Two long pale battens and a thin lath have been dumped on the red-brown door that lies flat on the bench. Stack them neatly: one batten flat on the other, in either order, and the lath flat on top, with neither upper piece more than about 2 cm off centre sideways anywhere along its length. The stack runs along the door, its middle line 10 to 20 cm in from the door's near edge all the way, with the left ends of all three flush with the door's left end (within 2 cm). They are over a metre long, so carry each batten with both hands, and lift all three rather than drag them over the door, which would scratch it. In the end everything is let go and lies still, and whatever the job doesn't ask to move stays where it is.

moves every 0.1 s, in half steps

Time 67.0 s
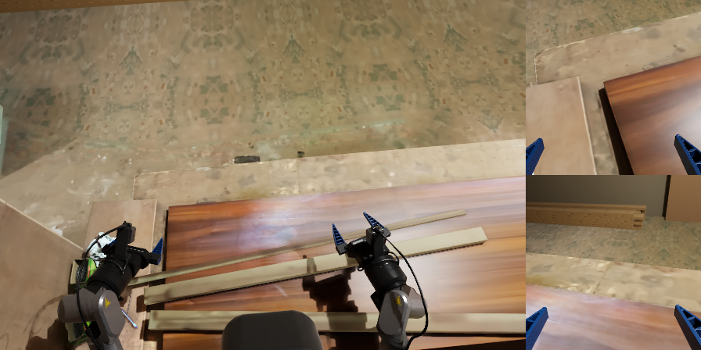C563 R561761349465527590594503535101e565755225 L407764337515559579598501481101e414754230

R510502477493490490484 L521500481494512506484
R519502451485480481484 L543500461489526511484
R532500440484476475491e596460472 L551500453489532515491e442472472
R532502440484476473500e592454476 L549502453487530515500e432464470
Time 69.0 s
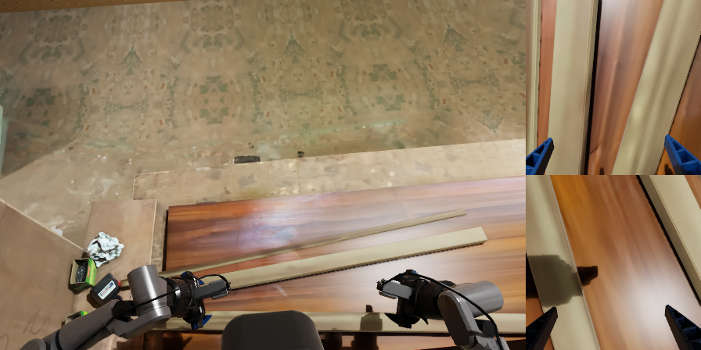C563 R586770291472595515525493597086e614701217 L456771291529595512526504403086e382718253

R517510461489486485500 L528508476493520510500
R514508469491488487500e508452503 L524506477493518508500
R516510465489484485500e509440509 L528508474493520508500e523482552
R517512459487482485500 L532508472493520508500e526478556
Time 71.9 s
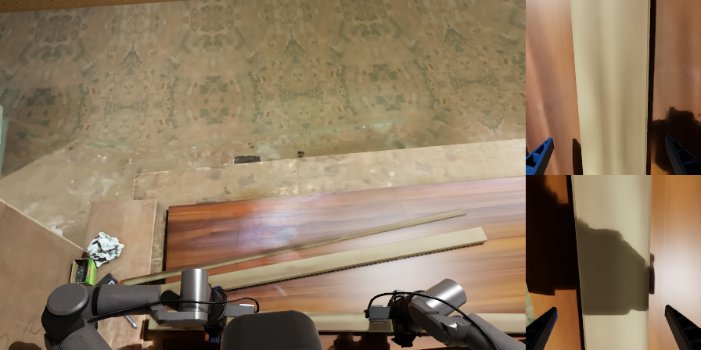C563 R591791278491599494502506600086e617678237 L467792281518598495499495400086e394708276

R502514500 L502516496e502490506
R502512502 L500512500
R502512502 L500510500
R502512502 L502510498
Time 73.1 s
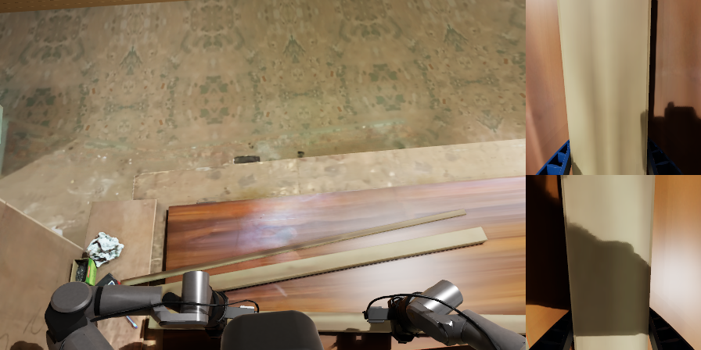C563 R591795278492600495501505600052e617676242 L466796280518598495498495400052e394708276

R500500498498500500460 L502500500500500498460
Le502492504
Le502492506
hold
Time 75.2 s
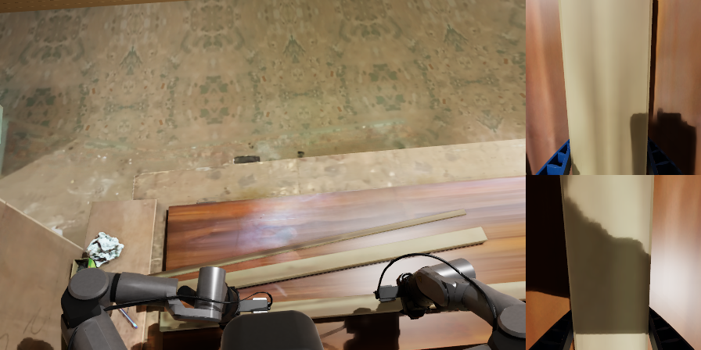C563 R600793293492599494492505600052e612670258 L475793284517598497509495401052e403706284

R502512504 L504510498e506496504
R500510504 L502510500e506496506
R500510506 L502508502
R502510506 L504508502
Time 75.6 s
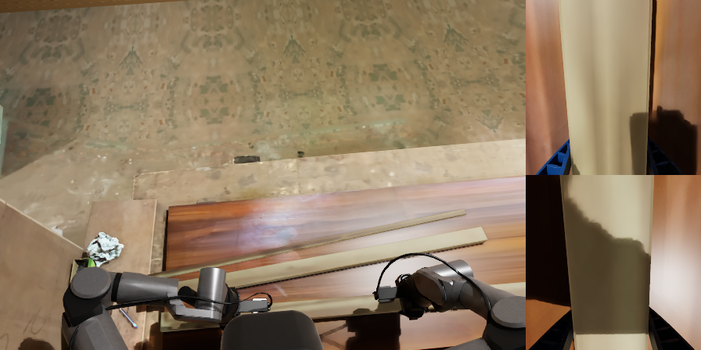C563 R600795293492599494492506600052e611670261 L475795283517598496509495401052e403706284

R502506506 L504506500
R502502504
R500500506
R500500506
R500500506
R500500506
R500500506
R500500504
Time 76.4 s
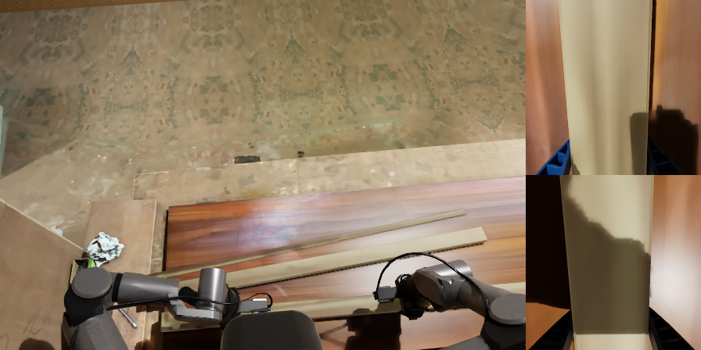C563 R600796293492599493492506600052e611670261 L476796283517598496509495400052e403706284

R500498506502498500524 L502498500500500500524
R500498506502498500524 L502498500500500500524
R500474506502500500521 L502478500500500500520
R499450508 L498462498
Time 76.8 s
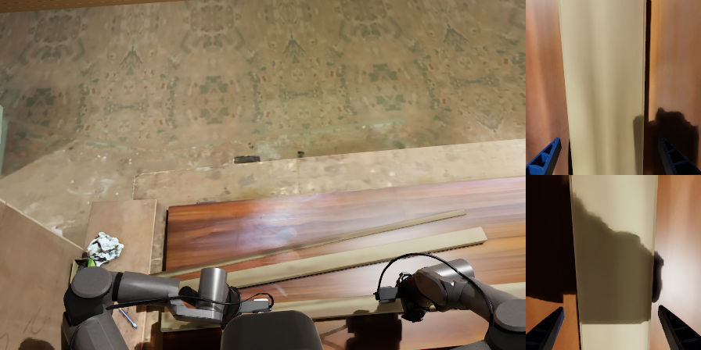C563 R601793292493599492492507599075e611670259 L477793283518598497508495400075e404705285

R488438537504498502495 L497444514500496502495
R476436565506496502494 L498438526500494502495
R475458581506494500500 L501456544500494500500
R477484581504494500500 L500478554500494500500
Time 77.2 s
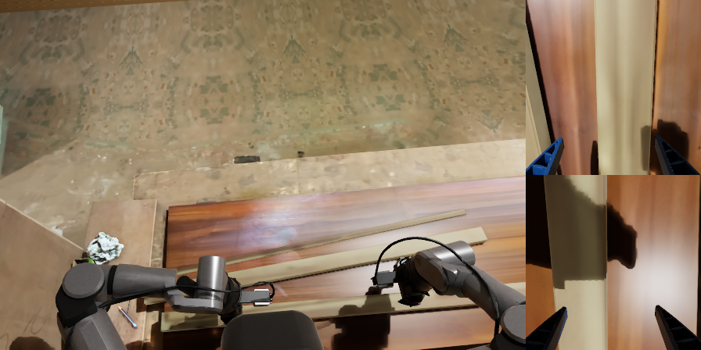C563 R596783304491599494489505599070e611668259 L477783289518598497510495401070e404699286

R481496575500494498500 L500488558500492502500
R491500544 L502492534
R489502545502496500500 L502496532
R482502557502496500500 L501500544498496502500
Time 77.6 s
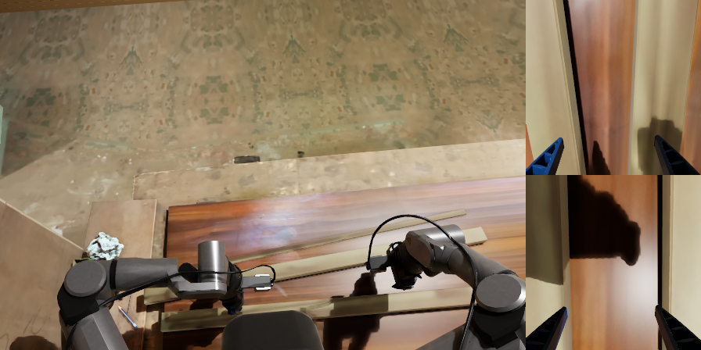C563 R592783314491599493487505599070e604666271 L478782298518598497513495401070e406698287

R480500567502494498500 L503500550500492502500
R487500547 L502500534e513488509
R492502538 L500498526e512486507
R490502533 L500500526498496500500
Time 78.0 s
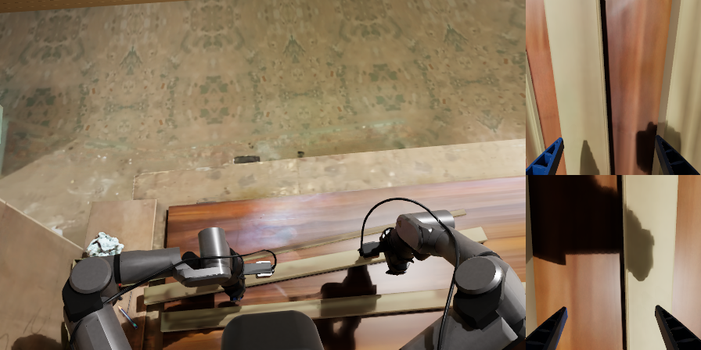C563 R589783323492599494485505599070e599667279 L478782306517598498515496401070e408696289

R490500531502498500500 L501500522
R492500526 L501500516
R495500522500498500500 L501500512
R495500520 L501500510
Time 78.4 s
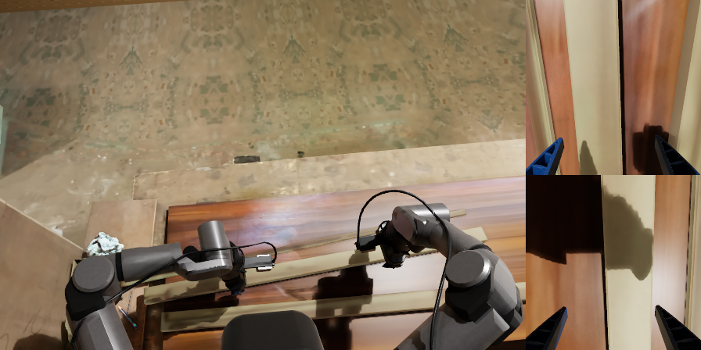C563 R588783328492599494484505599070e596669282 L479782310518598498516495401070e409696290

R497500516 L499500508
R497502514 L499500508
R495500514 L498500506498496502500e506488504
R495500514502498500500 L498498506e506486504
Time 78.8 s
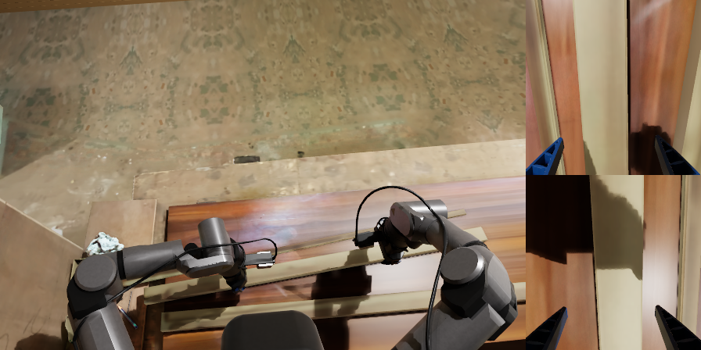C563 R587783330492599494483505598070e595670284 L479782311518598498517495402070e410696290

R497500514 L498498506
R499500508
R500500504
hold
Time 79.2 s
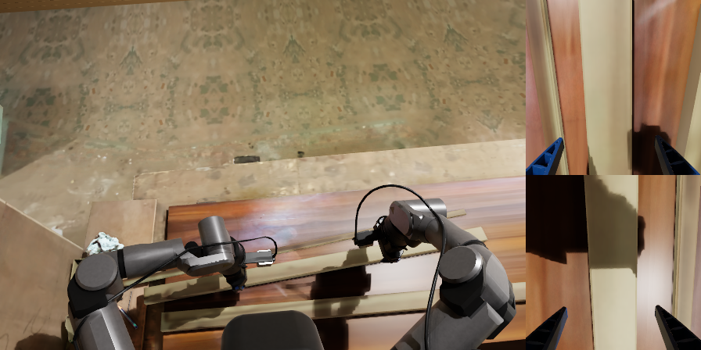C563 R587783331492599494483505598070e595670285 L479782312517598498518495402070e411695291

hold
hold
hold
R498524502 L496526500
R496542502 L494544500
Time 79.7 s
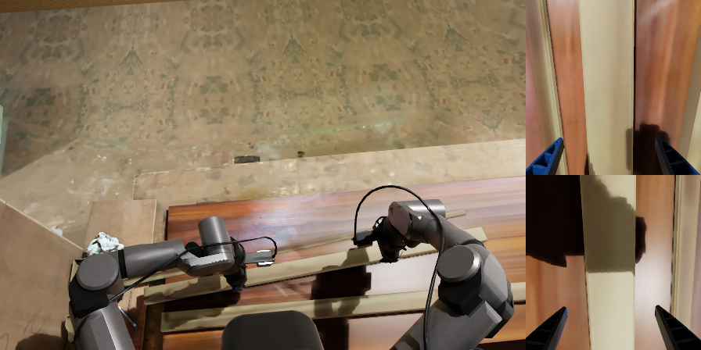C563 R586785332492600495483504598070e594671286 L479785312517598498518495402070e411696290

R496546498498498500500 L494548498
R498536500 L498538498
R500522500 L498522498
R500518500 L498518498
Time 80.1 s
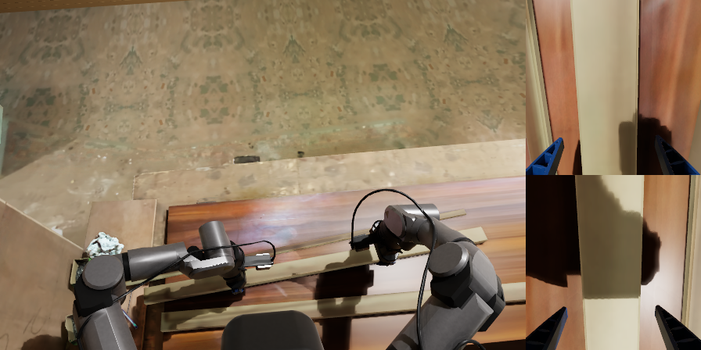C563 R586792331492599494482505598070e593675288 L478791312517598498518494402070e412700290

R500518500 L500520502
R500518500 L500520498
R500514500 L500516498
R498512502 L500514500
